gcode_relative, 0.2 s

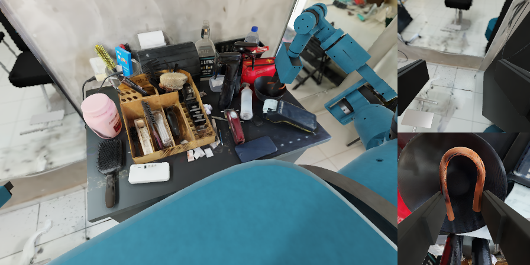R 458 -668 104, 11 1 -99, -86 51 -9, 37. L 544 420 43, 77 -1 -64, -1 -100 1, 72. Base. Head -30 54. Camera 53 -31 649, 50 -31 -81, -50 -87 2

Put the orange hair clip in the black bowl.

T1 G91 G1 X8.3 Y0.7 Z-5.9 A0.0 B-0.5 C0.0 S26.7
